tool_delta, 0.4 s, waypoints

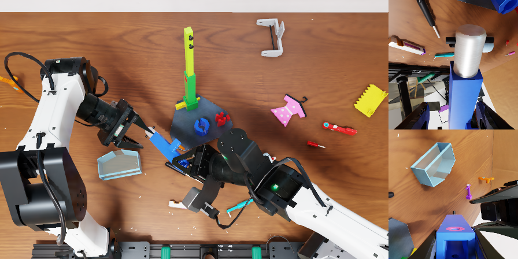R -31 712 171, -81 54 22, -52 -84 14, 26. L -121 732 239, 70 67 -24, 56 -32 76, 37. Camera 909, 0 94 33, 100 0 0

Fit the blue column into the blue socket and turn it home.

R465498495498476558474 L504505507498503517499
